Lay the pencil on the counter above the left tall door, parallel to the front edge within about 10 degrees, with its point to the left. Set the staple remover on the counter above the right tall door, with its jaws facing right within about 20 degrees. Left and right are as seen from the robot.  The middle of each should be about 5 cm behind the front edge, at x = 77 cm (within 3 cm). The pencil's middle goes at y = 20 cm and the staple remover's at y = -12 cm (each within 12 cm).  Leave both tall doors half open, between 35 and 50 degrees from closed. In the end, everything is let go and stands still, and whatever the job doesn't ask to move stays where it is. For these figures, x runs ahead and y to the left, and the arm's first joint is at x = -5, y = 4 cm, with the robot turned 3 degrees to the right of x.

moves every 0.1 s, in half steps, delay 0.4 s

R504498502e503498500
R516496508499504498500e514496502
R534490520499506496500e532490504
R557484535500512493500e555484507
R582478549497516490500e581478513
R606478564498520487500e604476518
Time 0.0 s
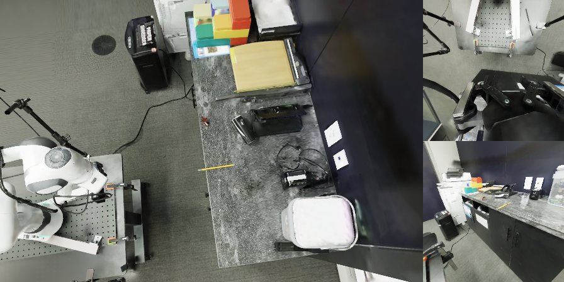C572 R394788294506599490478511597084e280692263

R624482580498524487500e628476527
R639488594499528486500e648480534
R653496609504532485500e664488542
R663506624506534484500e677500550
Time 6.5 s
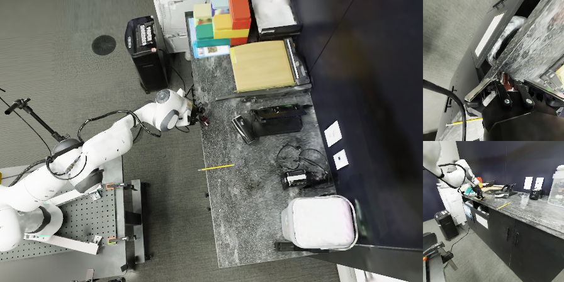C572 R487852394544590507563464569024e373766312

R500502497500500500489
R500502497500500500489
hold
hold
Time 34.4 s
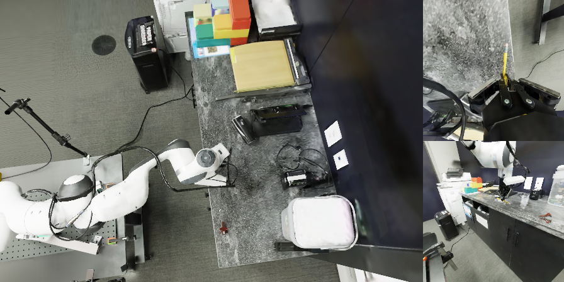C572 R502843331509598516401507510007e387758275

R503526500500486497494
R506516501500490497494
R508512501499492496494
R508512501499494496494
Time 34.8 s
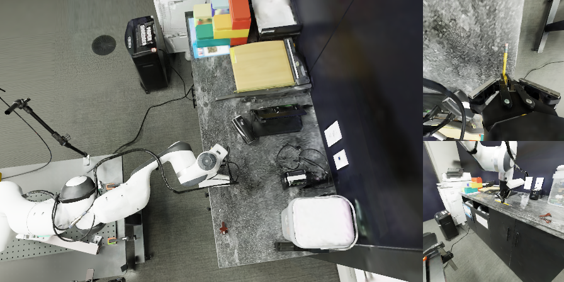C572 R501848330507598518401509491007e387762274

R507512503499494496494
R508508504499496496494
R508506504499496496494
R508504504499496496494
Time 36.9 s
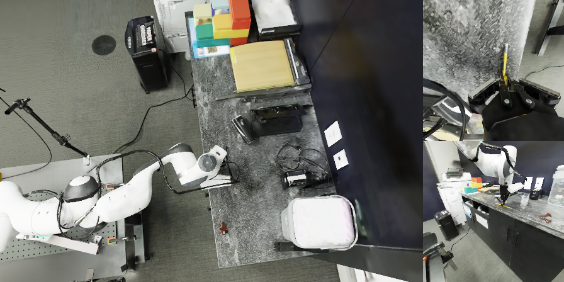C572 R502853331507598518402510485007e387766276

R499500498500500500519
R499500498500500500519
R499500498500500500509
hold
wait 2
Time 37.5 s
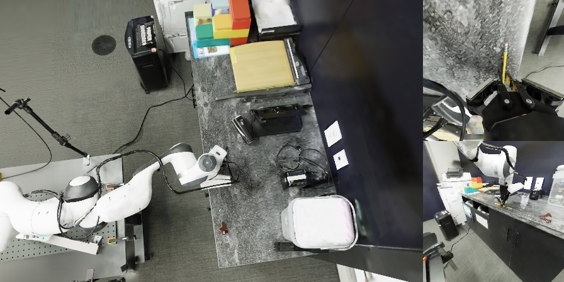C572 R502853331507598518402510485021e387766276

hold
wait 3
R499490498
R498482497
R495468494
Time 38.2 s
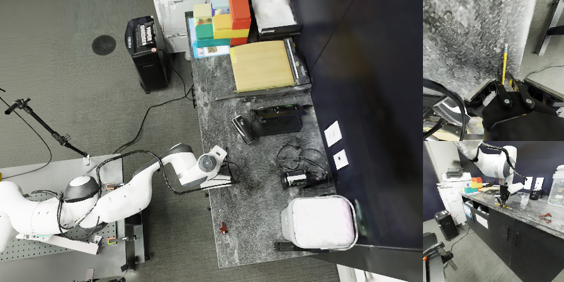C572 R502854330507598518402510485026e387766275

R492454489500502500500
R484446482498510501500
R477442475498518501500
R468452469497530502500
R457464464498538504500
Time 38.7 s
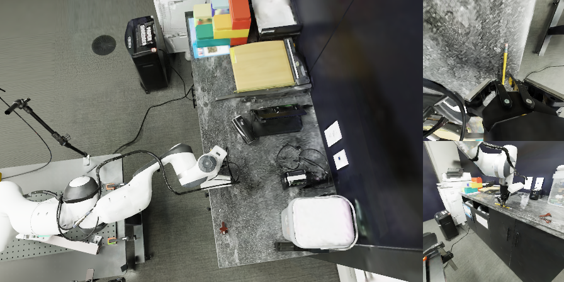C572 R502852330508598519402511485026e387765274

R448482459498546504500
R443496455497552502500
R439504450498556501500
R440506447497560500500
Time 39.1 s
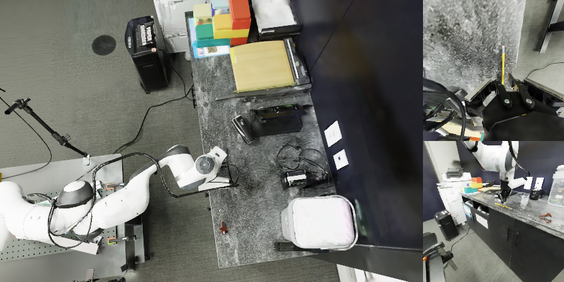C572 R502845328510597520401512493026e387757269

R440504444497560500505
R442500443497560500505
R445496444499560498500
R447492444500560497500
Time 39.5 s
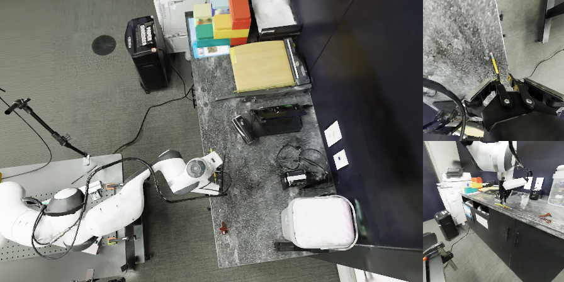C572 R496845324514597519402511517026e385747261

R450494445500562497500
R456498446502562496500
R465508449504560495500
R475516452504560495500
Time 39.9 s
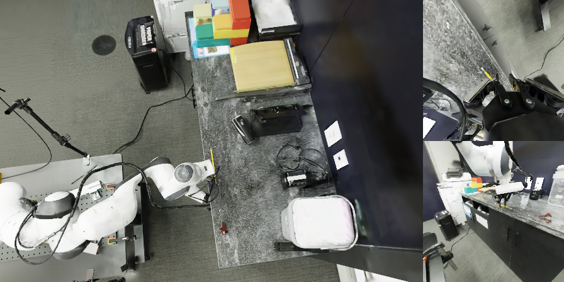C572 R490848319519597517409510541031e382739257

R487530458505560494500
R499540464505560494500
R508548470507558493505
R516550474509556491505
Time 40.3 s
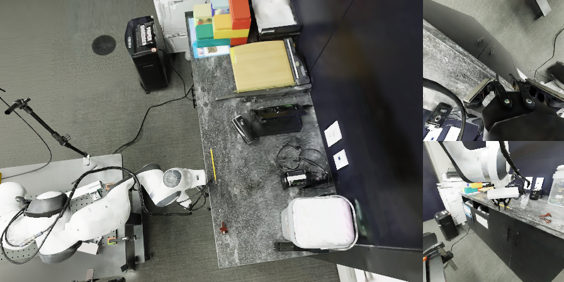C572 R483851311525596514427509568031e378731256

R520532483507542493500
R523532488507538493500
R525530490506534495500
R525530490505532494500
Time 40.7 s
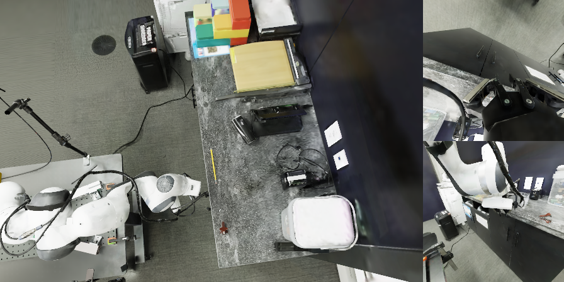C572 R481860305530595510449507586034e378731258

R525524494505526494500
R528520497503522493500
R527516500503520493500
R528514502503518493500
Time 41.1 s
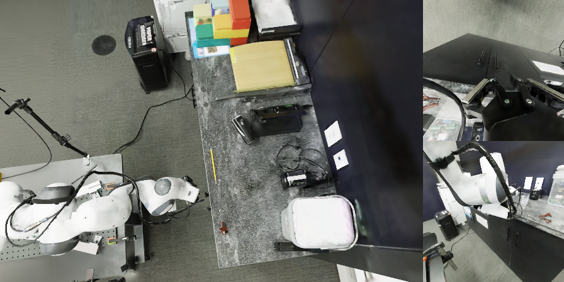C572 R481866302533594509466503594036e379733262

R531512502503518493500
R531510502501516494500
R531510502501514494500
R532510504501514494500
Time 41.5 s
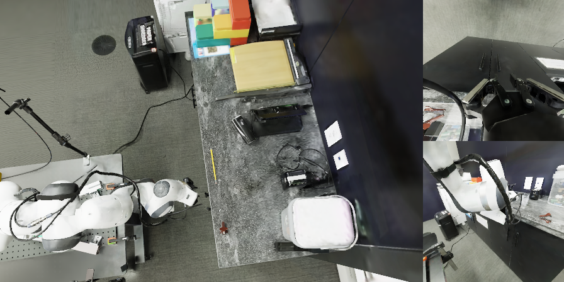C572 R480870300535593508475501597036e380735264

R533506505501512494500
R533502508499508496500
R533498508499506496500
R533496508499506496500
